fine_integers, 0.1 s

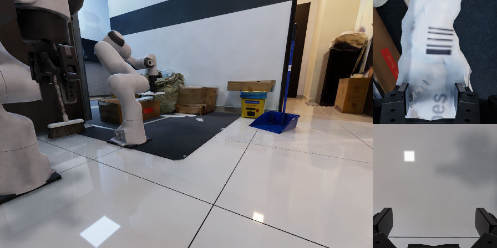R 330 -242 315, 0 0 -100, -100 0 0, 85. L -303 793 265, 1 2 -100, 87 -49 0, 39. Camera 740 -413 347, -48 84 -24, 87 50 0
33043,-24207,31530,-22206,22151,-27,8496,-30280,79340,26510,-27040,-15736,-274,3930

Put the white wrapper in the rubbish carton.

33040,-24205,31525,-22208,22151,-25,8492,-34685,76928,26998,-26677,-16632,-120,32
